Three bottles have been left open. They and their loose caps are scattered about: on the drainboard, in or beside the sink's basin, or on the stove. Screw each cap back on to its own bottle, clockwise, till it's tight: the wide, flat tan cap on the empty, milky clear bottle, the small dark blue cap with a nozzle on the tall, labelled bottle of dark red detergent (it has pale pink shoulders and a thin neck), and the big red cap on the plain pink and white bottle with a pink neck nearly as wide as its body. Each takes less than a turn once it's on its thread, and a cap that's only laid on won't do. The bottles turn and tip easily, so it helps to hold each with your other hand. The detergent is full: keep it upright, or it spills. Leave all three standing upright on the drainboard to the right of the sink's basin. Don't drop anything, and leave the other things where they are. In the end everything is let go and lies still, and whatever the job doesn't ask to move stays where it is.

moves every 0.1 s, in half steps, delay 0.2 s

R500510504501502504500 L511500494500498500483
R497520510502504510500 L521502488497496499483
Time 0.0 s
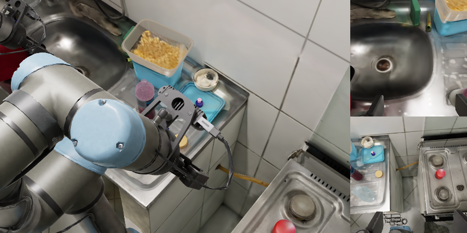C558 R502675340530588537573504432088 L401746467533587536575498434088

R494546524502508523500 L548504473496492500484
R493564533503512531500 L568504464493490498500
R491594548504518545500 L600506447491486499500
R489610556503522552500 L614508440489484498500
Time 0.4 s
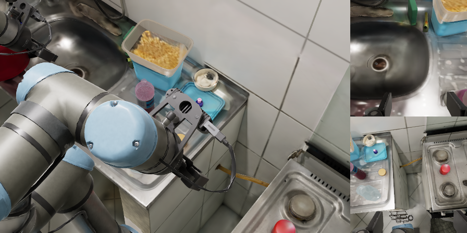C558 R501682344521590537569513429088 L409747463532588535578496438071

R486624565499526560500 L626516433487482501500
R486628565497526561500 L626524433487482501500
R486628565494526562500 L629536434486482503500
R488628564492524563500 L628542437486482503500
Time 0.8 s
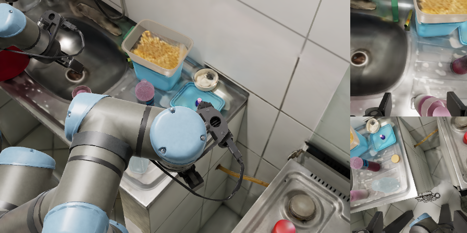C558 R499703355493593537548535420088 L430749451529590531584491447071

R488628564485524561500 L629548439486484503500
R488628564483524562500 L626552437486484503500
R488628564478524560500 L626554437484484504500
R489626566478522560500 L626554437485482506500
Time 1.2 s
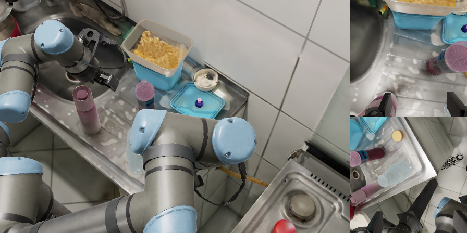C558 R497727366463587533519542411088 L454758439524594526590489457071

R489628566473520559500 L627556439485482506500
R489626566471518558500 L627558439485482506500
R489624562467514555500 L619566453484484508500
R489620562467512553500 L612574462483486511500
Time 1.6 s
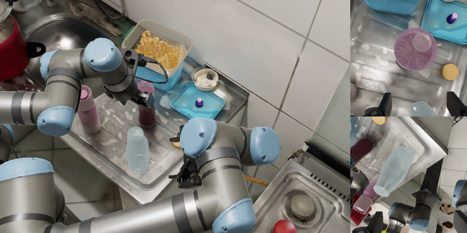C558 R495750378436572527492528404088 L477768428518597519594489469071

R491602550470510545500 L597590485480490516500
R493586543474508538500 L587598497479492517500
R495556527483504523500 L564592512481494518500
R497538520489502517500 L549582516484496515500
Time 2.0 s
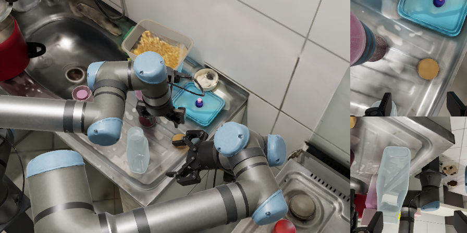C558 R493769388418555519480505402088 L496784424508599508597494477071

R497516510495502508500 L529554515489498511500
R498508505 L521538509492498507500
L510514503
L504508500
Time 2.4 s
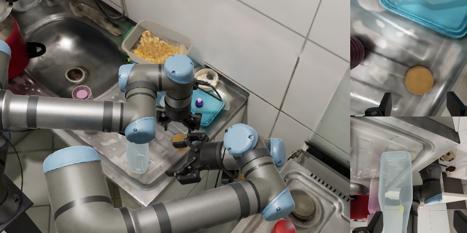C558 R493774391415549518479499402088 L502795426500600500598500479071

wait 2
L500510500
L501520497
L500546496
L502562495
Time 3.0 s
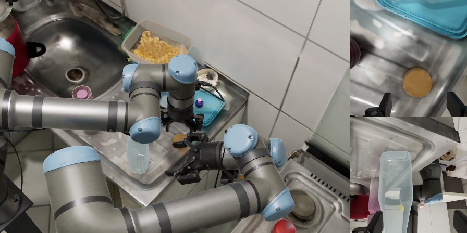C558 R493774391415549518479499402088 L503798426500600500598500480071

L500566496
L501556497
L499536498
L500520500
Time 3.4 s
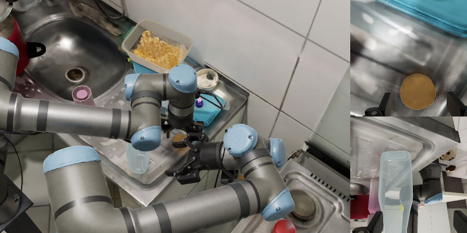C558 R493774391415549518479499402088 L503809426500600500598500480071

L500508500500500500460
L500504500500500500460
L499502498500500500460
L499502498500500500460
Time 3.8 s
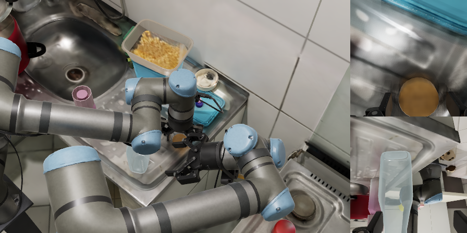C558 R493774391415549518479499402088 L503810426500600500598500480055

L499502498500500500460
L500500500500500500460
L500500500500500500460
hold
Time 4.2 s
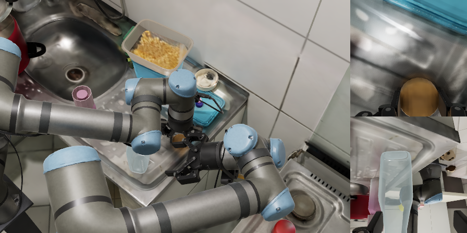C558 R493774391415549518479499402088 L503811425500600500598500480049

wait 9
L500492500
L500484500
L497456499500488500490
L497432497500478500490
L496398495499458498490
L495380493502448499490
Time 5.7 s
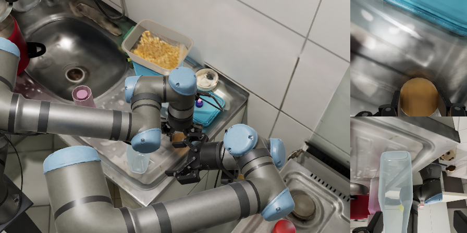C558 R493774391415549518479499402088 L503802425499600500599501489049

L493360492502430499490
L492356490500422500490
L488354490499416498490
L486358486499418498490
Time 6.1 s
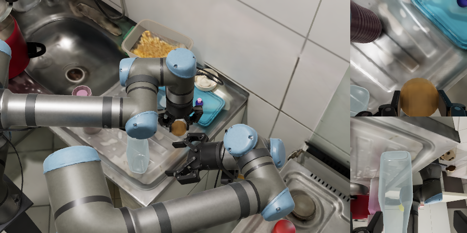C558 R493774391415549518479499402088 L501778424499600500594501533049

L472378472500418500490
L459398460500418500490
R494504507501498497500 L439432440500418500490
R489508515 L427452431502420499490
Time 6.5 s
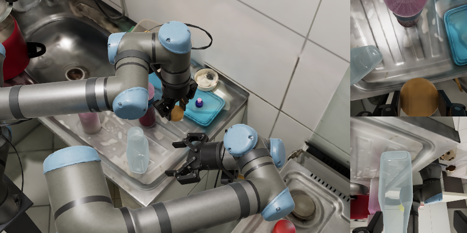C558 R493774391415549518479499402088 L497759419499600500570501572049

R475514531 L424480430500432500490
R467518542502498499500 L431490436500444500490
R461522549 L453498454500464500490
R461524549502496499500 L468498467500474500490
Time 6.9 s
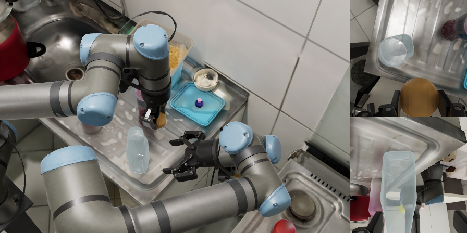C558 R488777397415550517480500402088 L483753406500600500528501596049

R471520537 L487498488502488499490
R479514525 L494498496
R492506512
R496502506
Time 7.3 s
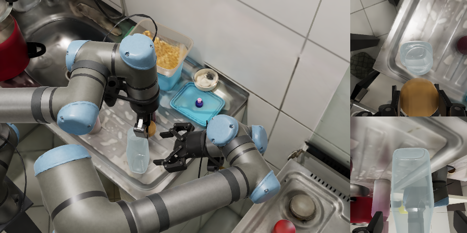C558 R483780402415550516482500402088 L480753403500600500520500598049

hold
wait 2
R490508502
R481514505
R454530509501502497500
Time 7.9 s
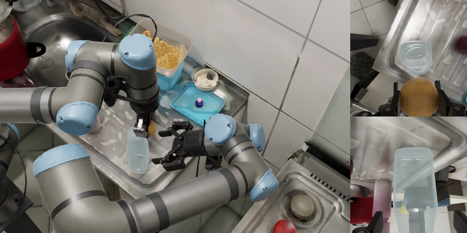C558 R482781403415550516482500402088 L480753403500600500520500598049

R438538513
R432540513
R440532512
R462520506
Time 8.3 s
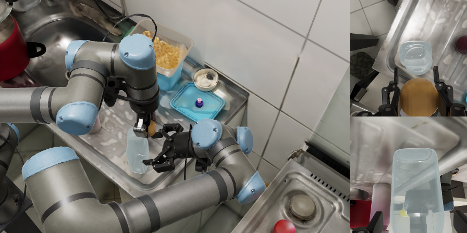C558 R473787405415550517481501402088 L480753403500600500520500598049

R478512504
R494504500500500500460
R496500501500500500460
R497498499500500500460
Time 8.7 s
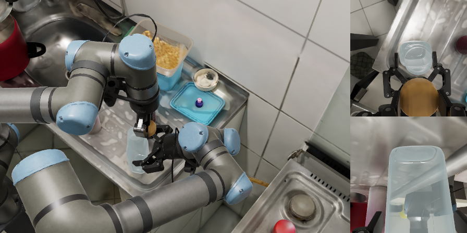C558 R468790406415550517481501402086 L480753403500600500520500598049

R498498501500500500460
R500498500500500500460
R500500500500500500460
hold
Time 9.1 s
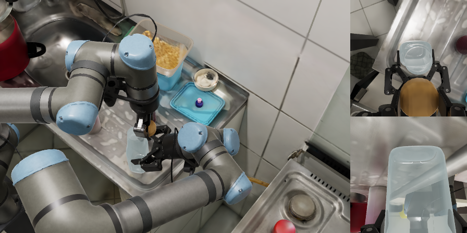C558 R467790406415550517481501402077 L480753403500600500520500598049

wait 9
L493506503
L482510504
L467522510
L456530514
L461536515
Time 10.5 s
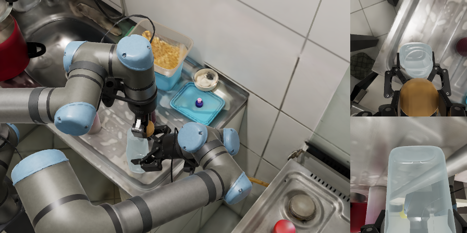C558 R467790406415550517481501402077 L476755404500600500520500598049

L469534509
L487526505
L493518503
L500506500
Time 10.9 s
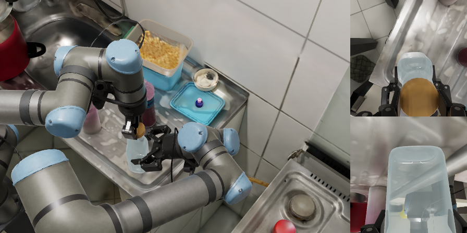C558 R467790406415550517481501402077 L471761406500600500520500598048

hold
hold
hold
L500502500
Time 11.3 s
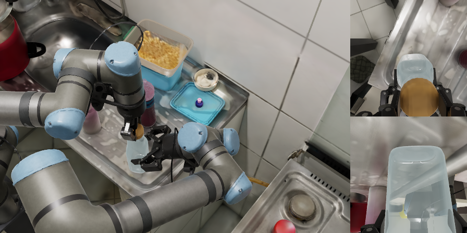C558 R467790406415550517481501402077 L471762406500600500520500598048

L500506500
L500510500
L500510500
L500510500
L500510500
L500510500
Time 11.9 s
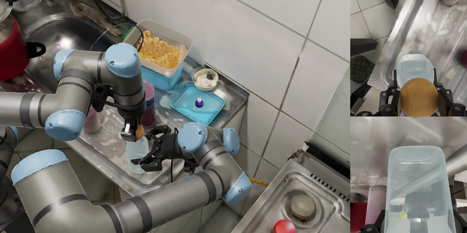C558 R467790406415550517481501402077 L471763406500600500520500598048

L500510500
L500510500
L500510500
L500514500
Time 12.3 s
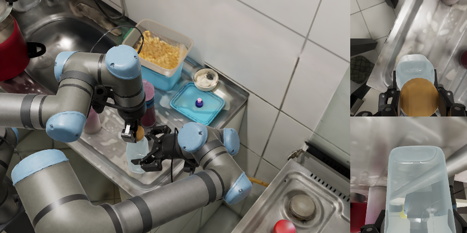C558 R467790406415550517481501402077 L471764406501600500520500598049

L500500500
L500500500500500500490
hold
hold
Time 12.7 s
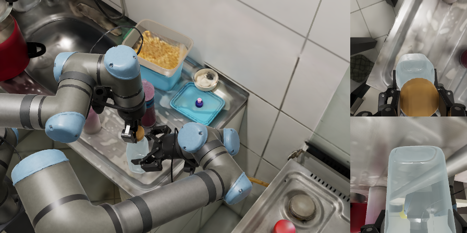C558 R467790406415550517481501402077 L471764406500600500520500598049

hold
hold
L500500500500514500490
L500502500500530500490
L500504500500542500490
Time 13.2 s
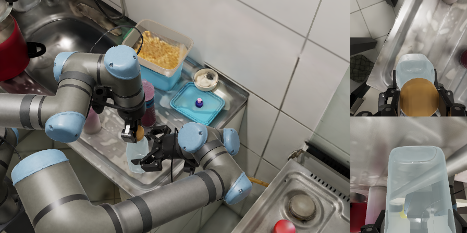C558 R467790406415550517481501402077 L471765406501600500525499597049

L500504500500542500490
L500506500500540500490
L500506500501540502490
L500506500501540502490
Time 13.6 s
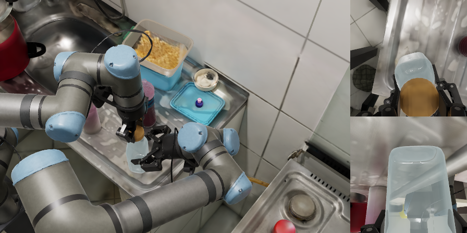C558 R467790406415550517481501402077 L471765406501600500547499588049

L500506500501542502490
L499508498500540500490
L500508500501540502490
L500506500501540502490
